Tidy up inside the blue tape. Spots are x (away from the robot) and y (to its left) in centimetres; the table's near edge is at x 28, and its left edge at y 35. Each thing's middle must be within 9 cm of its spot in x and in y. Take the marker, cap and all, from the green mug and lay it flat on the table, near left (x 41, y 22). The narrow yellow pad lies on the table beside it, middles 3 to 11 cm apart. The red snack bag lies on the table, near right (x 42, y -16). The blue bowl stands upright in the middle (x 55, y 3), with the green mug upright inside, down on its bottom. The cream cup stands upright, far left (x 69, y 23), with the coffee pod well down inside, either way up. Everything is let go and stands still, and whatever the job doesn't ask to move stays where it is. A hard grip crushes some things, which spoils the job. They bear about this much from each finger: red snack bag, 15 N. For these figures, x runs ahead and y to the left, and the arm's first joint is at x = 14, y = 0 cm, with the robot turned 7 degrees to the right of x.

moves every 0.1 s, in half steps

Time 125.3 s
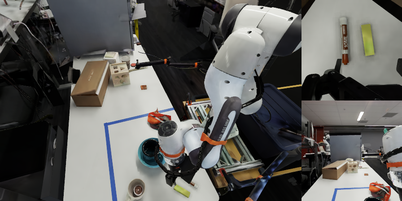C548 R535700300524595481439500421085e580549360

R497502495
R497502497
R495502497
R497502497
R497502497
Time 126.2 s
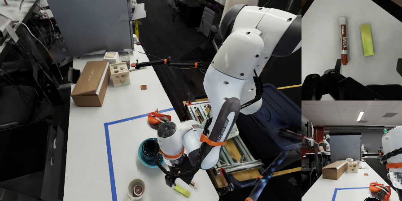C548 R535700300524595482439500421085e579550359

hold
hold
hold
hold
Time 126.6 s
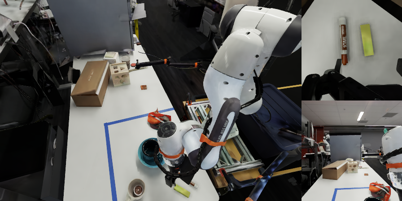C548 R535700300524595482439500421085e579550359

hold
hold
hold
hold
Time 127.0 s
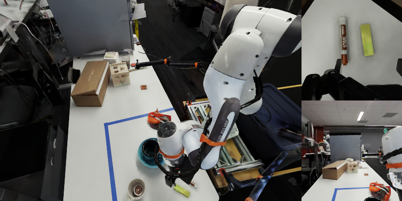C548 R535700300524595482439500421085e579550359

hold
hold
hold
hold
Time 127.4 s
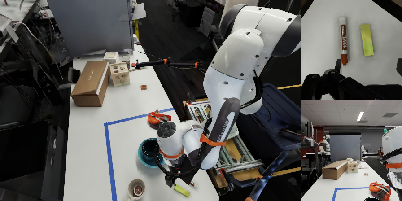C548 R535700300524595482439500421085e579550359

done
